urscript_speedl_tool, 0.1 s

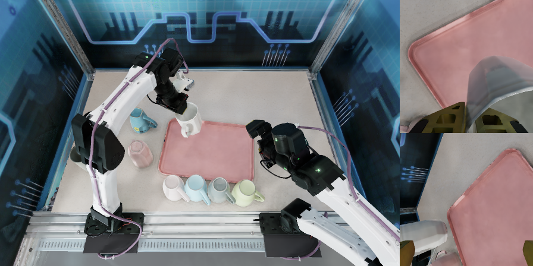R 178 640 346, -32 61 73, 49 76 -43, 93. L -77 656 471, 27 96 6, 82 -20 -54, 6. Camera 850, -1 87 50, 100 1 0

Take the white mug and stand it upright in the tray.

speedl(in_tool([0.074, 0.101, -0.009, -0.61, 0.13, -0.26]), a=5) # right
rq_move(0) # right
speedl(in_tool([0.028, 0.109, 0.007, 0.11, 0.00, 0.04]), a=5) # left
rq_move(255) # left
